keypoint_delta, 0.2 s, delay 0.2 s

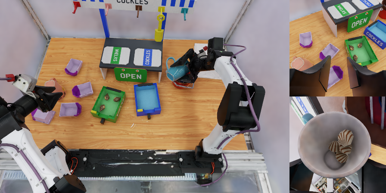R 165 696 491, -67 66 35, 50 75 -43, 75. L -333 595 326, 51 21 84, 86 1 -52, 35. Camera 855, 1 89 46, 100 -2 0

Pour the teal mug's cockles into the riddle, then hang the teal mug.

R511504503487494472455472454 L500500500504500498496500502
